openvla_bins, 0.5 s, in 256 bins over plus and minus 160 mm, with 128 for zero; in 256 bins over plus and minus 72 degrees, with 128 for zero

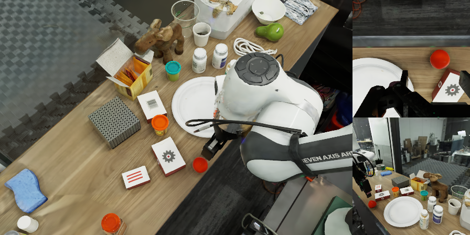R 110 68 827, -5 43 90, -65 67 -36, 69. Camera 898, 0 -47 -88

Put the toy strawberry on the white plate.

116 150 152 126 129 125 211
